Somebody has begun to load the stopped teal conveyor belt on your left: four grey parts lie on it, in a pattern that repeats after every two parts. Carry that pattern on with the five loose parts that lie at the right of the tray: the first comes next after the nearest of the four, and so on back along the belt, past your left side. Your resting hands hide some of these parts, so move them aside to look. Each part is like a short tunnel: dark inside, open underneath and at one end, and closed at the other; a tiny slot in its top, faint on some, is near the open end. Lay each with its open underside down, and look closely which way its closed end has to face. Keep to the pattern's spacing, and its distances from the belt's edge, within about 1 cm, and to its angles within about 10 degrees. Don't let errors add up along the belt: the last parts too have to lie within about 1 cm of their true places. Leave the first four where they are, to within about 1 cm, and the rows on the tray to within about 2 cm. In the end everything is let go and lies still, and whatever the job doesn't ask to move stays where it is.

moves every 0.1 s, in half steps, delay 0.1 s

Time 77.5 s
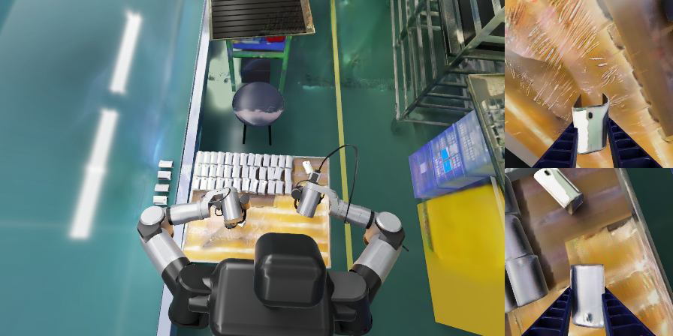C570 R565814338516591537592500461034e611736285 L486814307500600500552500585034e422737289

R500476502 L500476502
R500486502 L500486502
R500496500 L500496502
hold
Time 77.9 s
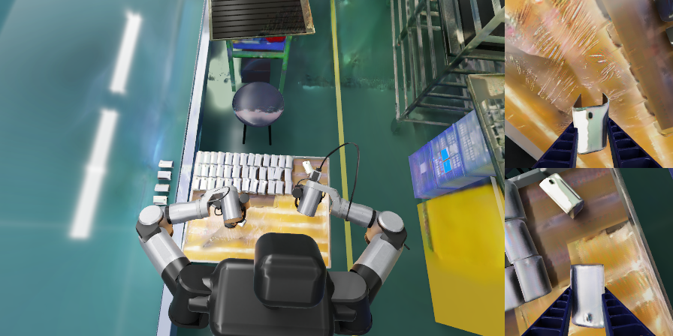C570 R565810339516591537592500462034e612734286 L486811307500600500552500585034e421736290

hold
R493498493500496500500 L488498498
R486498485500494500500 L476498496500498500500
R483500481500492500500 L473500493500496500500
R482500478500490500500 L473500491
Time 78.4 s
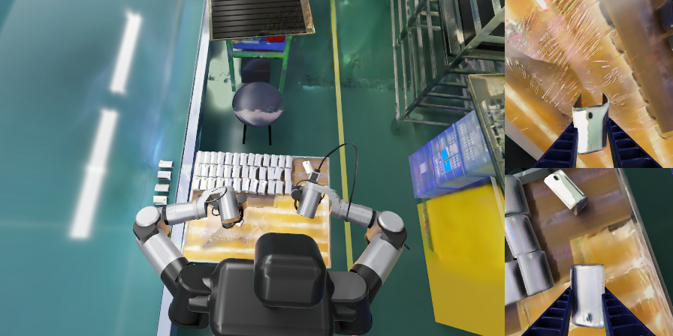C570 R564810337515591538593500464034e612734286 L483810307500600500551500586034e419735288

R482502478500490500500 L473500491500496500500
R484502479500490500500 L473500493
R482502478500490500500 L473500491500496500500
R482500478500490500500 L473500491
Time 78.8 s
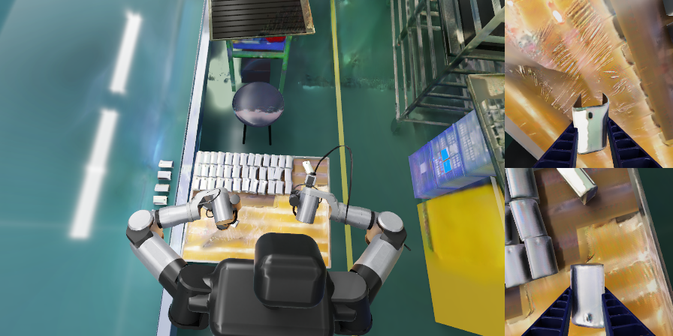C570 R560810333512591539596500471034e612735285 L477810306500600501549500587034e414733285

R488500486 L483500493
R488502488498496500500 L483500495498498500500
R482502485498492500500 L479500494498496498500
R477500482500490500500 L473500493500494500500
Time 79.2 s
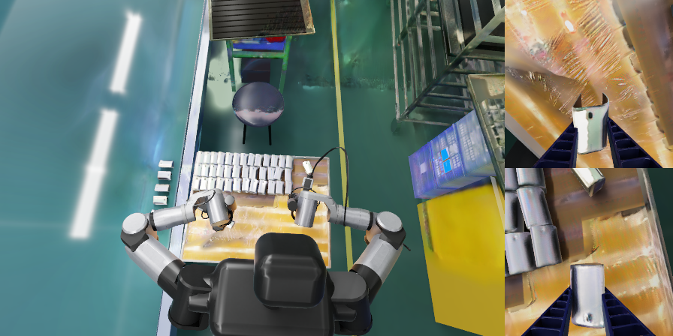C570 R557810329510592539597500476034e611735286 L472810305500600500546500589034e410730282

R479500482500490500500 L471500491
R479500482500490500500 L473500491500496500500
R481500482500490500500 L473500491
R479500482500490500500 L473500491500496498500
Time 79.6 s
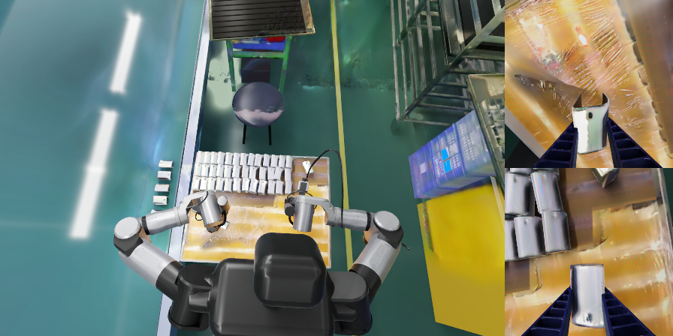C570 R553810326508592540598500482034e610736286 L466810303499600500544500590034e406728278

R479500482500490500500 L473500493
R486498489500494500500e494490509 L483500493
R485498491500494500500e494488511 L483500493500498500500
R482498489502492500500 L477500492500496500500
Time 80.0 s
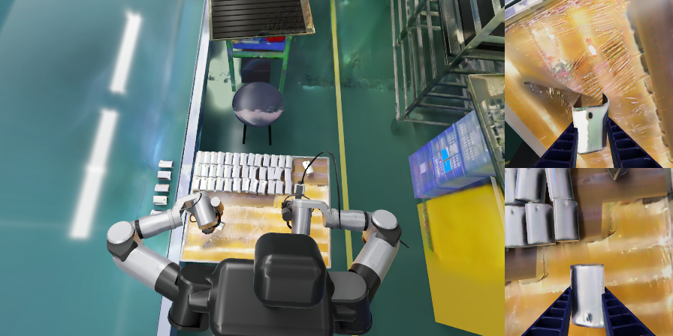C570 R550810323506592540599500487034e609736287 L462810302500600501542499591034e403724274

R477500484500490500500 L471500491
R477500484500490500500 L473500491498496500500
R476500485500490500500 L473500493
R476500485500490500500 L473500493500496500500
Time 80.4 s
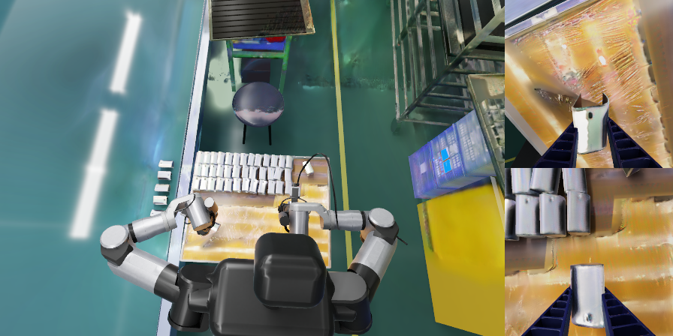C570 R546810320503591540600500493034e607736288 L456810301500600500540500592034e400720270

R476500485500490500500 L471500493
R478500486500490500500 L471500491500496500500
R485500491500494500500e492488511 L483500495
R485500493500494500500e490488512 L483500495
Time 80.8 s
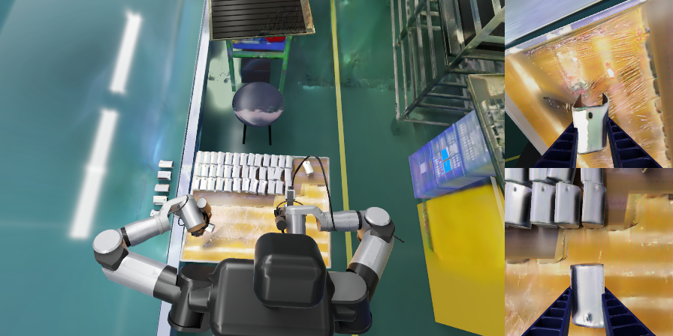C570 R541810317500592540600500499034e604737290 L450810300500600500537500593034e397716266

R479498492500490500500 L479500494500498498500
R474500487500490500500 L471500491500496500500e490486476
R474500487500490500500 L471500491500496500500e492486478
R476500487500490500500 L471502491500496500500
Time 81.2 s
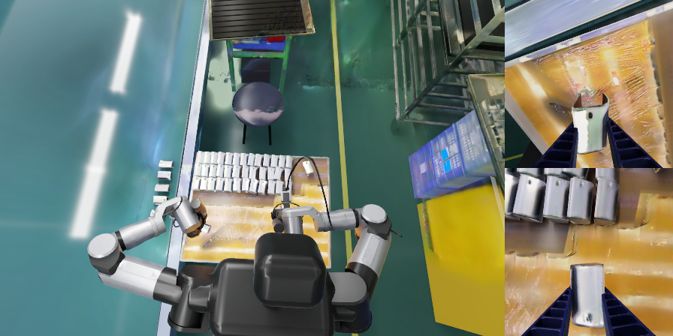C570 R537810316498592540600500505034e602736291 L446810299500600501535499594034e396713263

R476500489500490500500 L471500493500496500500
R476500489500490500500 L471500493498496500500
R475500491500490500500e481490513 L471500493500496500500
R485500495e488486512 L481502494
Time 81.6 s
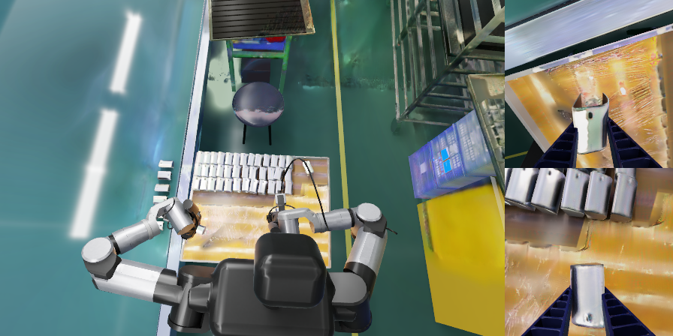C570 R532810313495592540599500511034e598737293 L440810297501600500532499595034e395708260

R485498495502494500500 L481502494500498502500
R479500494500492500500 L477500494500496500500
R473500493500490500500 L471500493
R475500493500492500500 L469502490498496500500
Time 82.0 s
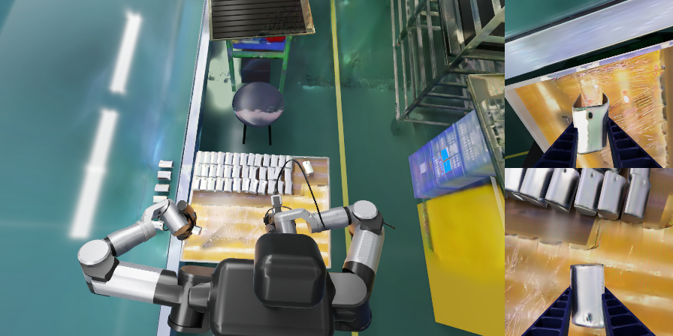C570 R528810312493591540598500517034e595736295 L435810296500600501530499595034e394703257

R473500493500490500500 L471502491
R475500493500490500500 L469502490500496502500
R475500493500490500500 L469502490500494502500
R473500493500490500500 L469502490
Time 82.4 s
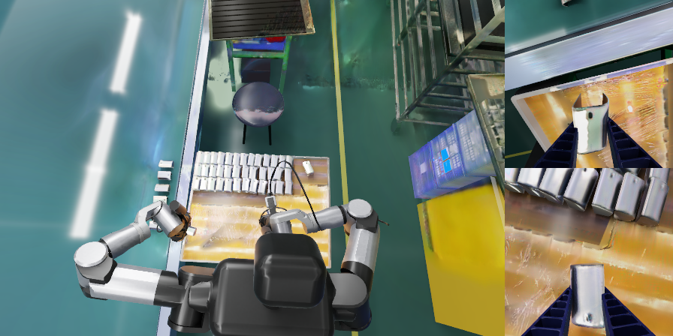C570 R523810311491591540597500523034e592736296 L430810295500600501528499596034e394699255

R483500495 L479502494
R482502497500494500500e484490509 L479502492500496500500
R478502498500492500500e480488511 L475500491
R474500497500490500500 L470500488498496502500
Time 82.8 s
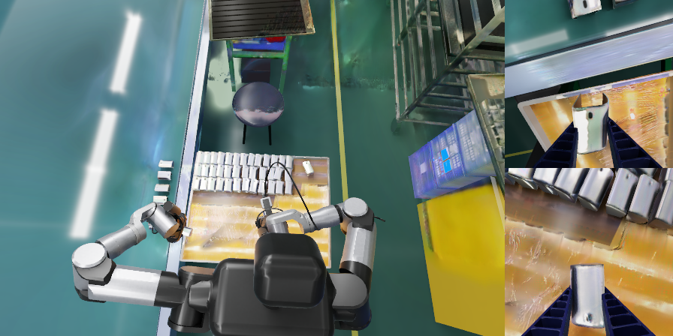C570 R519810310489591539596500528034e588736297 L425810294500600501526499597034e394696254

R474500497500490500500 L469502490498496500500
R472500497500492500500 L469502490500496500500
R472500497500492500500 L467502490500494502500
R474500497500490500500 L469502490
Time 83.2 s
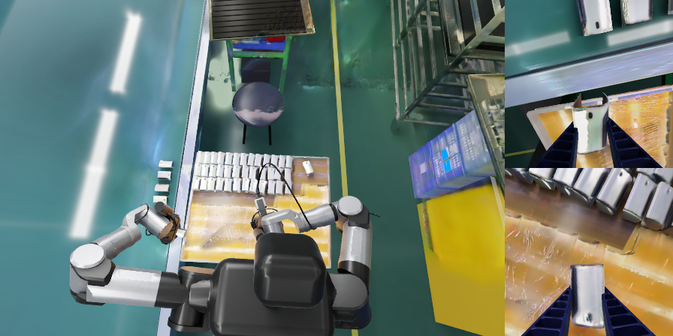C570 R513810310486591538594500534034e584735298 L420810293500600501523499597034e395692253

R474500497500490500500 L469502490500496500500
R484500497 L479502492
R482502499498494500500 L479502492498496502500
R477502502498492500500 L475500493
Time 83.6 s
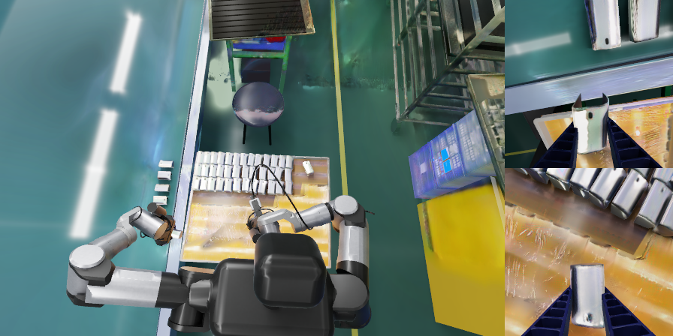C570 R509810309484591538592500539034e581735299 L415810292500600501520499598034e396689252

R471500503500490500500 L467500492500496500500
R473500501500490500500 L467502490
R471500501500492500500 L468502488500496502500
R473500501500492500500 L469502490498494502500
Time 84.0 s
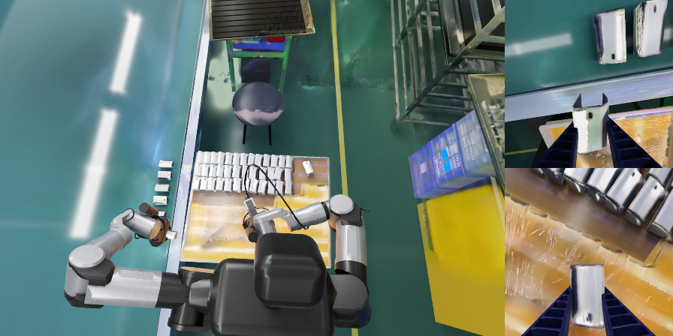C570 R504810310482592536589499545034e577735300 L409810291500600501518499598034e396687252

R471500501500490502500 L469502490
R473500503500490502500 L467502490500496500500
R484498501 L479502492
R483500503500496500500e488508498 L479504492500496502500
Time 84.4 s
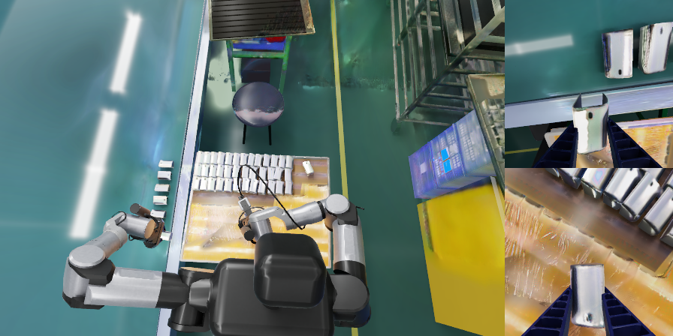C570 R499810310480592535586500550034e574734300 L404810289501600501515499599034e397686251

R477504504500492500500e482508497 L475506493
R473506503500492500500 L469506490498496500500
R475506506500492500500 L469506490500494500500
R473504503500490500500 L469506490
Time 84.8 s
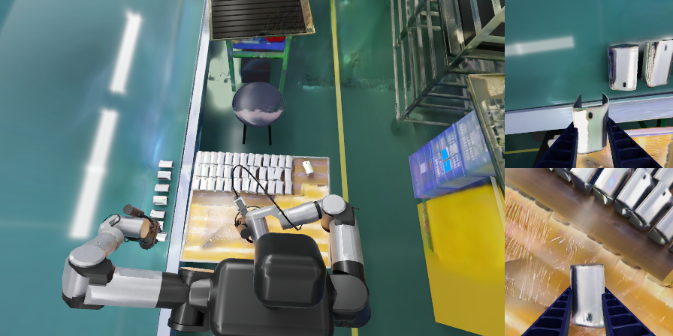C570 R494811311478591534584500555034e571735300 L399811288501600501513499599034e396686251

R475504506500490500500 L470506488498496502500
R473504503500490500500 L467506490498494502500
R475506506500492500500 L471508491
R484504501 L481506490
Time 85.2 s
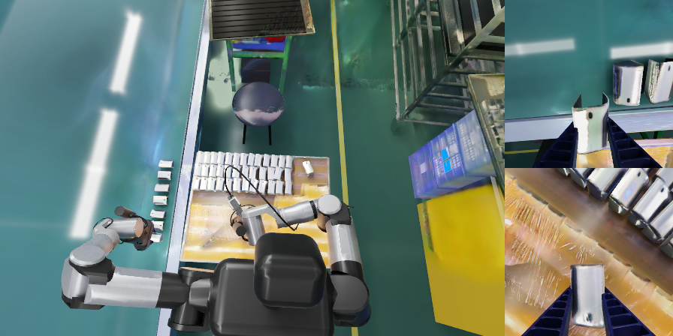C570 R489812312476591532580500560034e567735300 L393812287500600501510499600034e396687251

R491512502500494500500 L487514494500496500500
R491520502500490500500 L487522494500494500500
R489524502500490500500 L485528491500494500500
R490524500500490500500 L485528493500494500500
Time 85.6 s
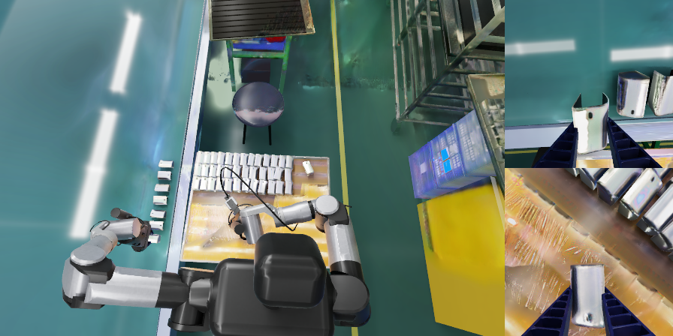C570 R487814312474591531576500565034e566736299 L390815286500600501507499600034e395689251

R492520501500492500500 L489522494
R496522499 L495522495
R498524500 L499526496
R500528498 L501530496
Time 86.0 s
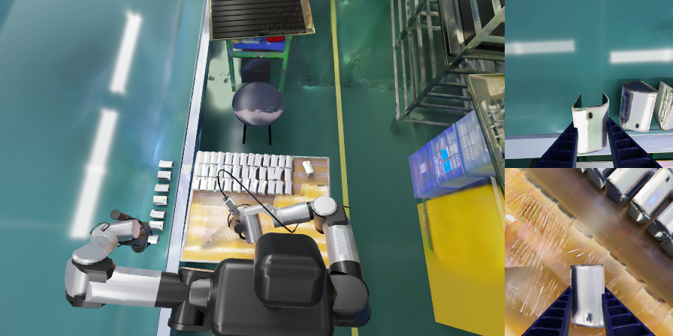C570 R485819313473591530573500568034e565737299 L388820286500600501505499600034e394693251

R500522500 L498524498
R500520498 L498522498
R498520498 L498524498
R498516498500500500521 L501518496498498500516
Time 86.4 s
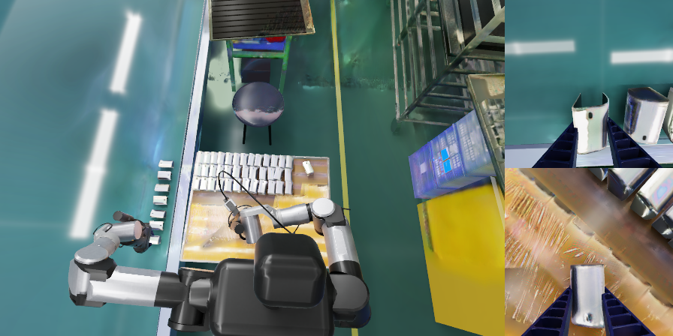C570 R485823313473591530573500568034e565739298 L388825286500600501505499600034e394698251

R500508498500500500521 L500508498500498500516
R500490500500500500514 L500490500500500500511
R498478500 L500478498
R498474502 L500478498
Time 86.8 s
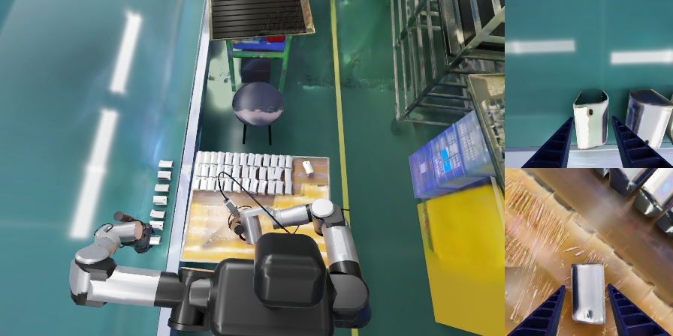C570 R485823312473591530573499568053e564739297 L388825286500600501504499600049e393698251

R502474502 L504478499500502500500
R506472503 L507474497500504500500
R505470505500502500500 L506470499500506500500
R504470503 L506472499
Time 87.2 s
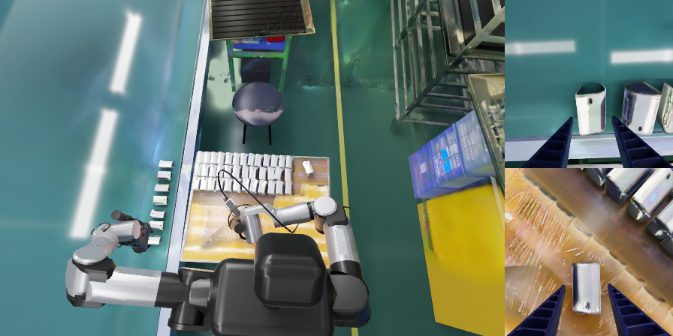C570 R486818313473592530574499568053e565737299 L388819286499600501505499600049e394693251

R504474503 L506476501498504498500
R511484508500502502505 L516484503498506498507
R520490514500504500505 L523488508500506500507
R523490516 L529488507500506500500
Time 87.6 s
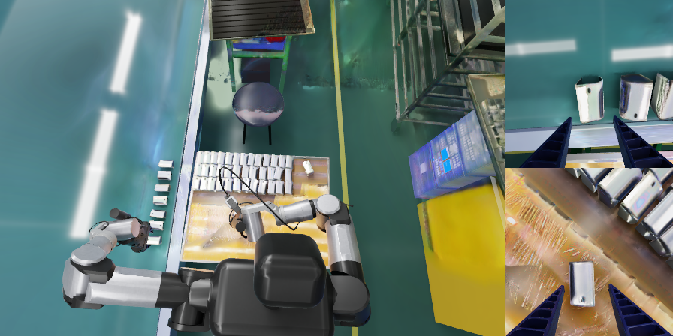C570 R489813314474591531575499566057e568734300 L391815286500600500509500600055e395689251

R522490514500504500500 L529488507500506500500
R521490516 L527488507500506500500
R522492514 L527488507500506500500
R523490516500502500500 L527488507500508500500
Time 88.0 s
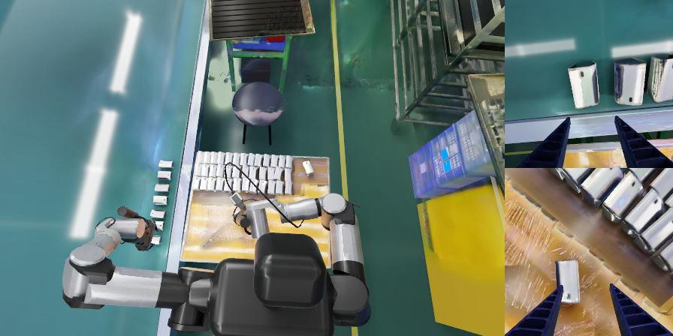C570 R493812317474591531576499565058e572733301 L395813287500600500512500599056e396688251

R522490514500504502500 L529488507500508498500
R522494514 L529492507
R522498514498502500500 L529496507500506500500
R522500514498504500500 L531498508500508500500
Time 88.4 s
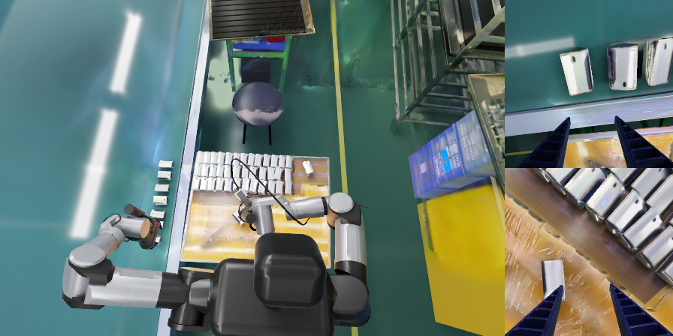C570 R498810320475591532577499563058e576731301 L400811289500600500516500599056e396687251

R521498518 L533498508500506498500
R523498516 L533498508500506498500
R524498515500502502500 L533498508500506500500
R524500515 L533498508500506500500
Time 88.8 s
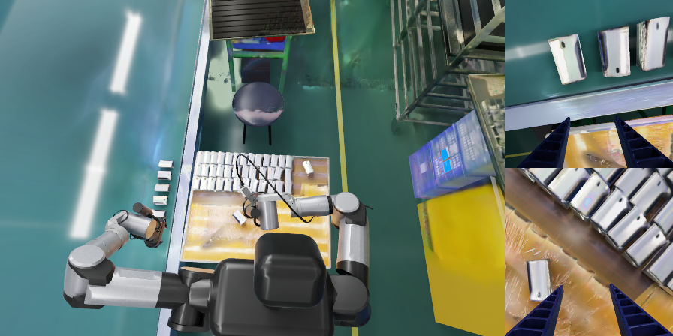C570 R502810324476592532579500562058e580730301 L406811290500600501520500598056e396687251

R524500515500504500500 L533498508500506498500
R513500508 L521498506
R513500508500502500505 L521500506500504500507
R520500512500502500505 L525500507500506500507
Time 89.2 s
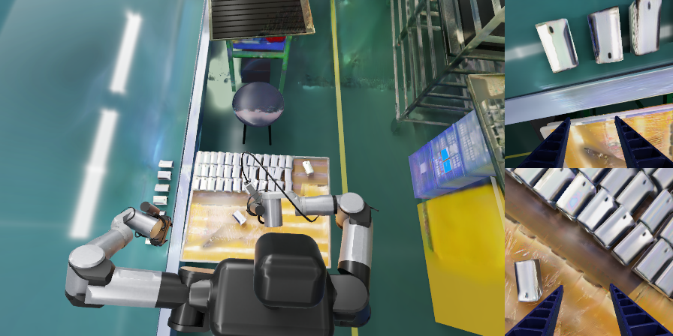C570 R506810327476591533580499560059e584730300 L410810292500600501523500597057e396689252

R525500517 L535500508500508498500
R522500514500502502500 L531500508500506500500
R524500515 L533500508500506500500
R524500515500504500500 L533500508500506498500
